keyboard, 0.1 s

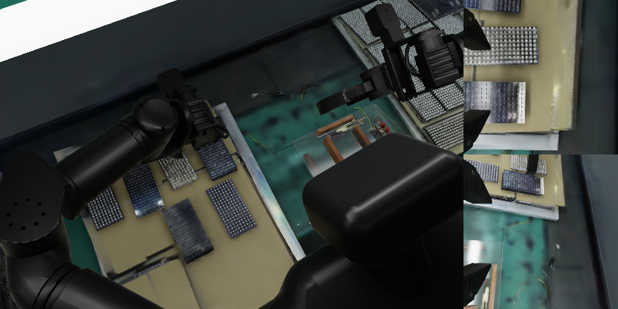R 218 779 491, -47 86 17, 80 35 48, 80. L -84 902 453, -7 99 13, 89 0 46, 80. Camera 1000, 0 90 43, 100 0 0

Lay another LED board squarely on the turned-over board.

L> d10 f1 w3
